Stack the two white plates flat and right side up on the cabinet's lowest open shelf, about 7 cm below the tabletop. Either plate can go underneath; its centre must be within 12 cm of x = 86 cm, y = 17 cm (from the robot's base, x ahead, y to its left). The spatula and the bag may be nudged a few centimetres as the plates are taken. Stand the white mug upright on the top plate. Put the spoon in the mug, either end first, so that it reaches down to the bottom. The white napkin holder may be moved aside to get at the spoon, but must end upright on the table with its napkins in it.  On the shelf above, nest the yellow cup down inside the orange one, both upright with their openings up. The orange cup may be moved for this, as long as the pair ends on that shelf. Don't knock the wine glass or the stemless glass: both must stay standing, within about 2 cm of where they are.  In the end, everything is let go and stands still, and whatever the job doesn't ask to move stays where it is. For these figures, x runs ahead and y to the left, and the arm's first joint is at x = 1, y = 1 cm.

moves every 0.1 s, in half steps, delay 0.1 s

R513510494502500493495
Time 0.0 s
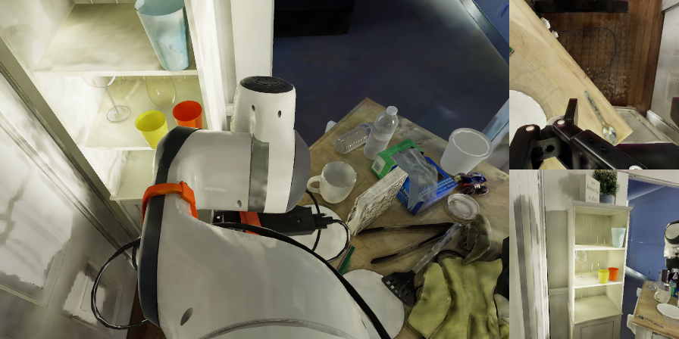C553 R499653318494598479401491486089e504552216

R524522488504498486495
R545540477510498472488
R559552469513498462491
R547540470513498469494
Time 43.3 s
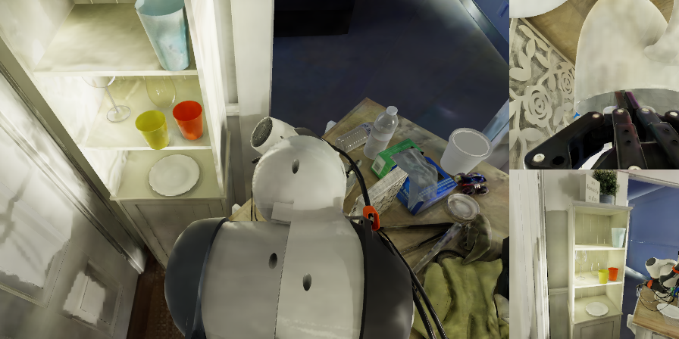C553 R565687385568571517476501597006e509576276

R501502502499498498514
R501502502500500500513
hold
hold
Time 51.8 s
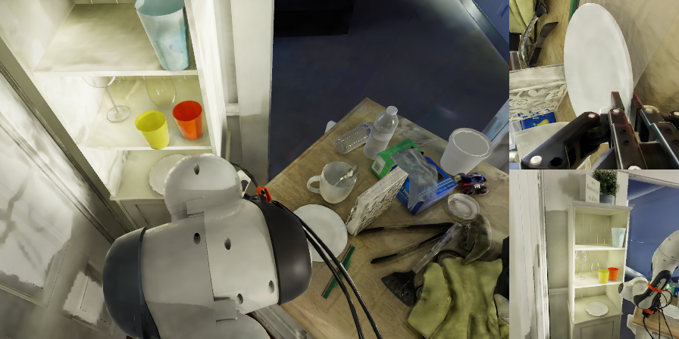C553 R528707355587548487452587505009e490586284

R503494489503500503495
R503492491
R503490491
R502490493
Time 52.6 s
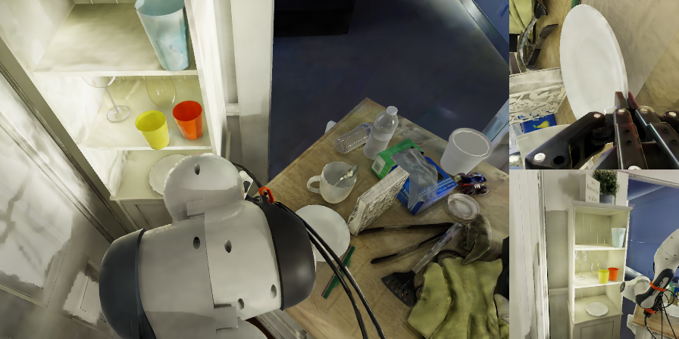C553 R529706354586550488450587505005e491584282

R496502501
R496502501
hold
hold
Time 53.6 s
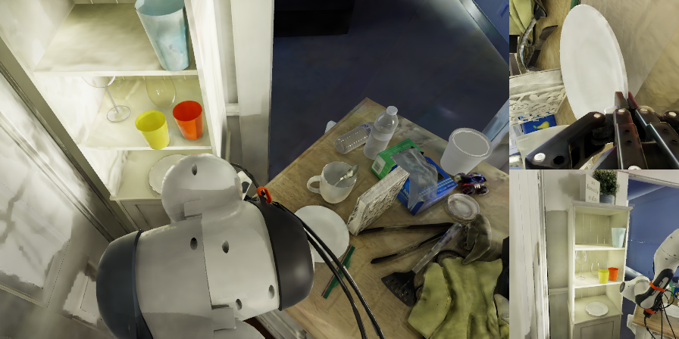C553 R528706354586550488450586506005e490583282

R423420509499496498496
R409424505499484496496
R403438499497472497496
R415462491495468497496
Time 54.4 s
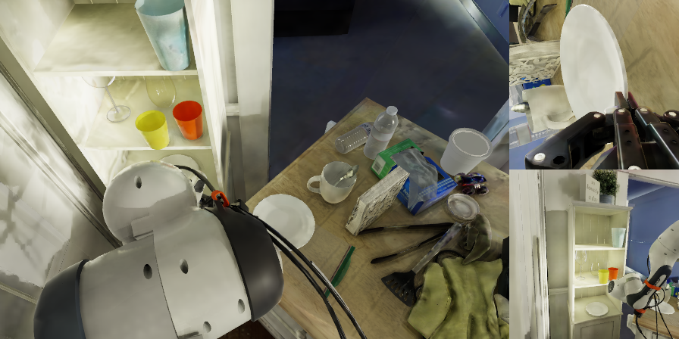C553 R502698355586550505450586497005e482578275

R425488496499456498496
R434486498499460498496
R427486496501458497496
R421486496501456497496
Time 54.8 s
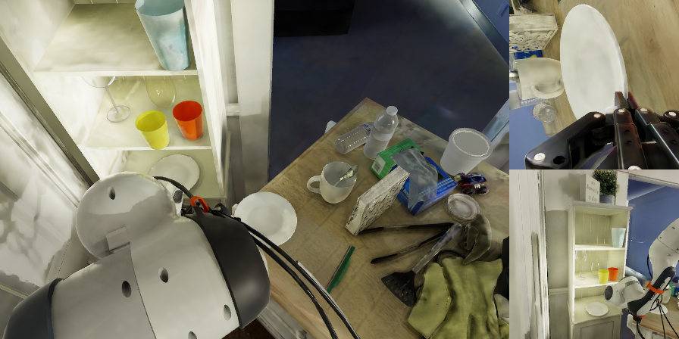C553 R491698354584550521452587487005e479576271

R432488496502460499496
R427488494502460499496
R421488496502456499496
R432486496502462499496
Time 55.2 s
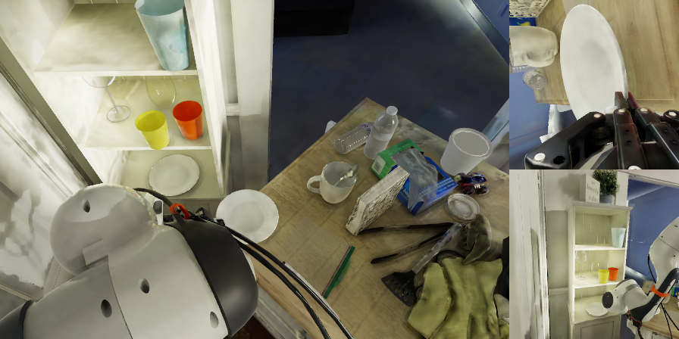C553 R479698353579550536455587478005e477574268

R425486494504460499496
R418486494504458499496
R428488498504462499496
R421488496502460499496
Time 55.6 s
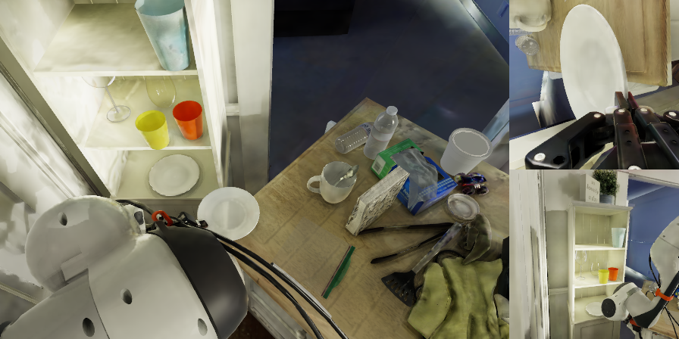C553 R467698352571550550460587470005e475572265

R415488497502458499496
R424486499502462499496
R420488500502460499496
R413490502502456499496
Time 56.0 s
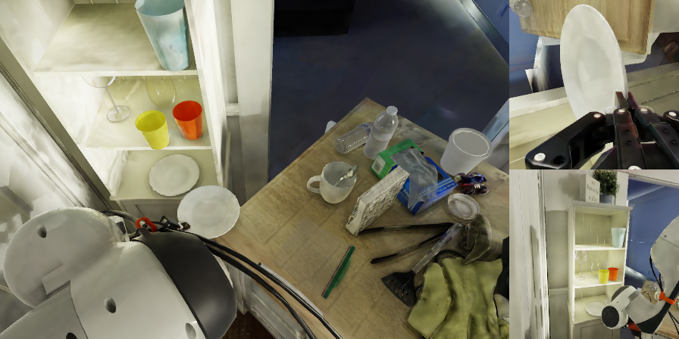C553 R456698351561549562466587464005e473572263

R422490504502460499496
R424500518500460500496
R425508534500462500496
R426514546498462501496
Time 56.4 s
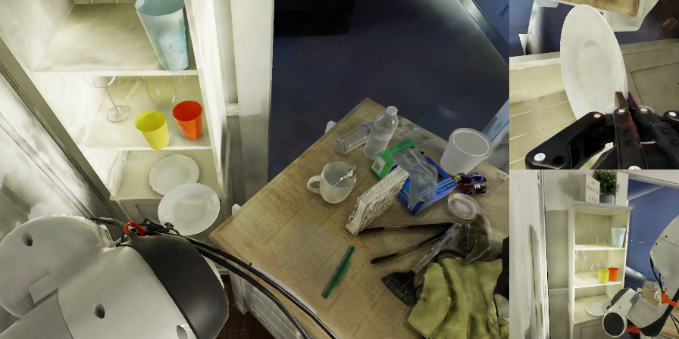C553 R444699352548550572473587458005e471572262

R436528564498466501496
R444540581496470499496
R450550595494472500496
R464544578493478498496
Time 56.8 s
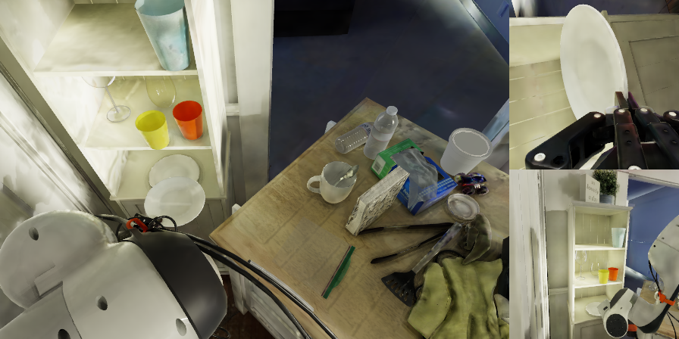C553 R436701358536551578478586455005e471574264

R468546584493480498496
R467546588493480498496
R462546594496480499496
R465548603496482499496
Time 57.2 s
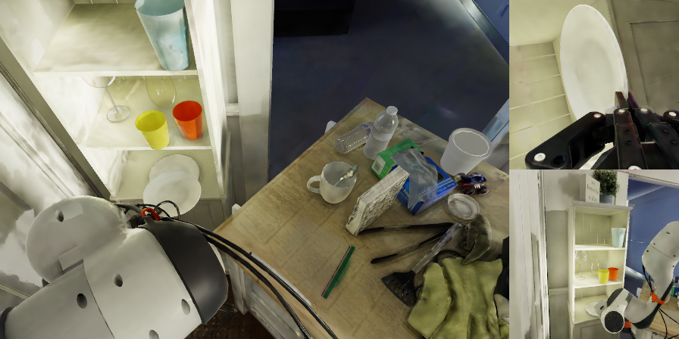C553 R432707368530553580481585451005e470580270

R471550608496484499496
R476544589496486499496
R480542588497488499496
R482538583497490499496
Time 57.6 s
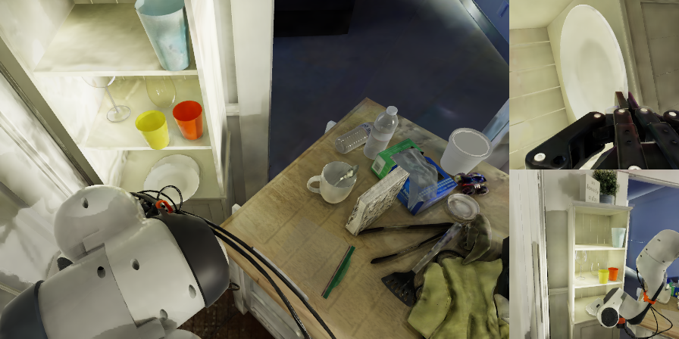C553 R430712380526554580483584449005e469587277

R482530569499492498496
R485528566499492498496
R486526561499492498496
R486524557499492498496
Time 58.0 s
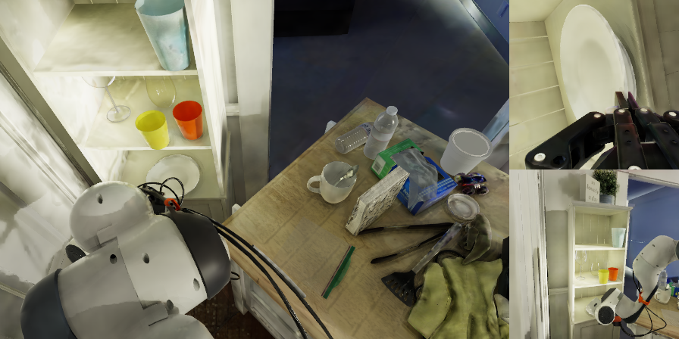C553 R429716388525554580483584449005e469593281

R490522554499492498496
R492518542497492497496
R492520534497494497496
R493522530497494499496
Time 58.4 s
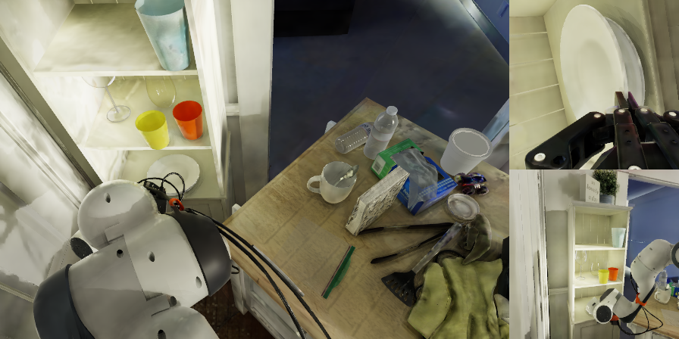C553 R429718393525554580484584448005e469597283

R493524525497494499496
R495524523497494499496
R496524520499494498496
R496524520499494498496
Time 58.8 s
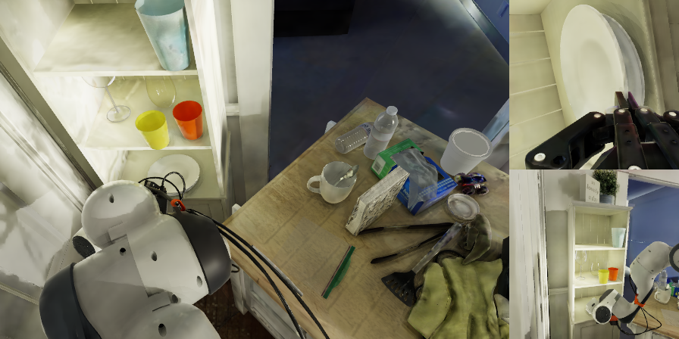C553 R428720394525554580484584448005e468599284

R495520518499494498496
R495514518499494498496
R495510516499494498496
R495506516499494498496
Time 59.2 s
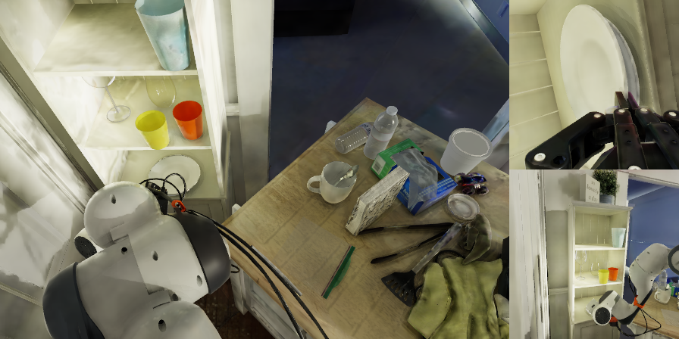C553 R428722395525555580484584448005e468601285

R495504516499494498496
R495506516499494498496
R496506514
R499506509
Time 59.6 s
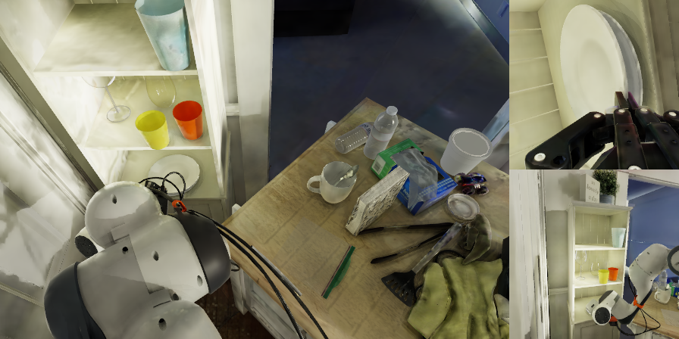C553 R428722396524554581485584448005e468602285

R499506504
hold
R497500497
R497500497
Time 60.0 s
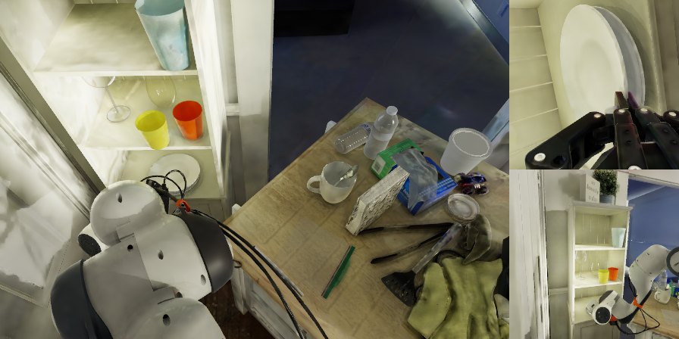C553 R428722397523554581486584448005e469603286

R499502496
hold
hold
hold
R501500497500500500514
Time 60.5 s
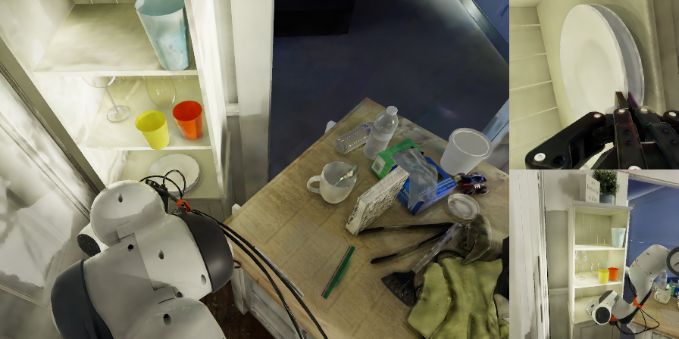C553 R427723397523554581486584447005e469603286

R502500499
R502500499500500500505
R504498499
R504500492
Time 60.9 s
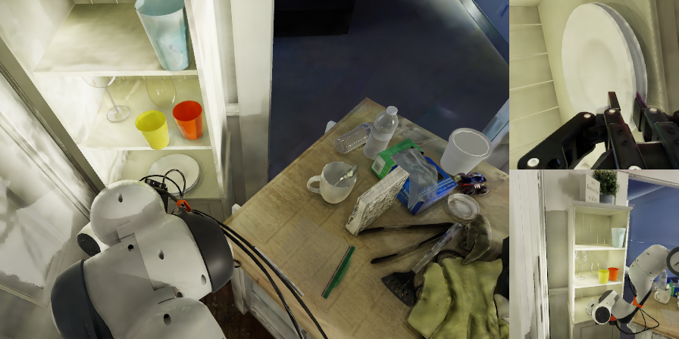C553 R427722397523554581486584448015e469603286

R503496489500500500504
R499486477500500500505
R494476466
R488456441
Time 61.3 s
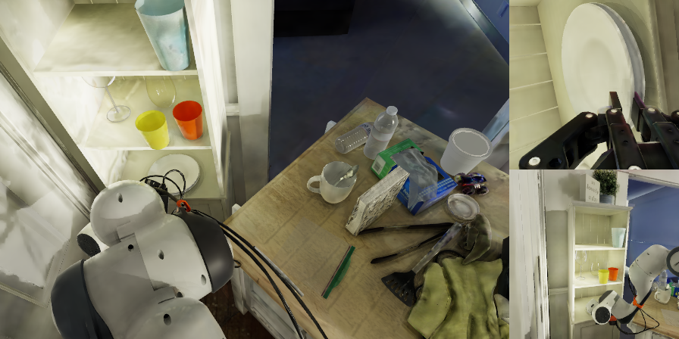C553 R427722397522554581486584447016e469602286

R485432419
R503404396506510505500
R525384379511520507500
R533404399511522507505
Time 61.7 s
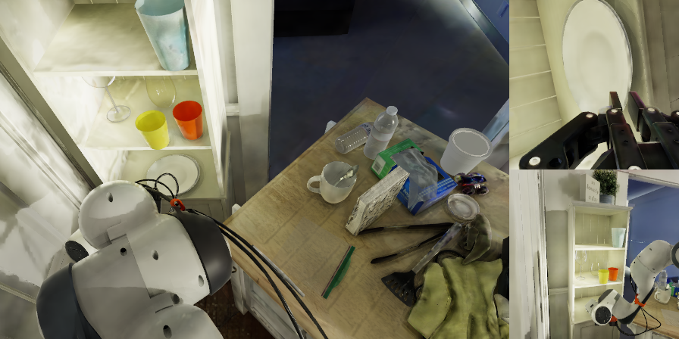C553 R423717389521555581485583447015e469596283

R554420405514528510505
R571434413517532514500
R576448422517534515500
R579448418518536517500
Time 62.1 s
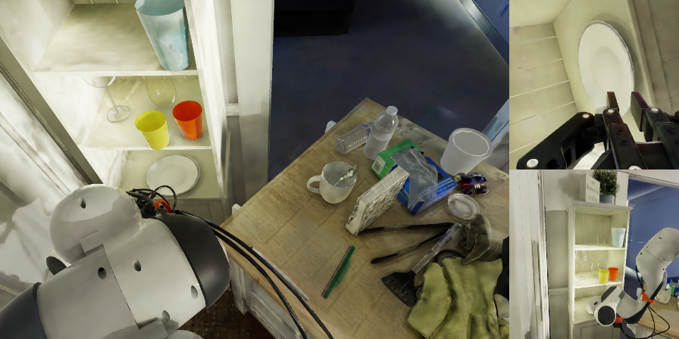C553 R427707378527552581476585453021e470585275

R579444418519538519500
R572444423519534519500
R575440424521536519506
R580438422523538520506
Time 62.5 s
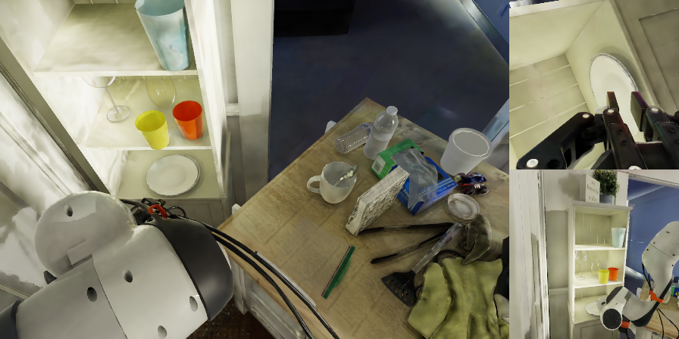C553 R436703370535549580462585464021e472578270

R573444431521536519500
R581444437521536521500
R589444445524540522500
R580450454520534517500
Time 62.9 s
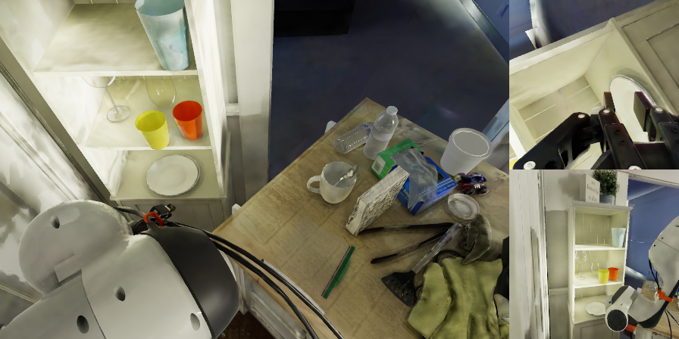C553 R445697363543546578450584478027e474573265

R588452466521536519500
R598454478521538521500
R591460482521534519500
R596462493521534519500
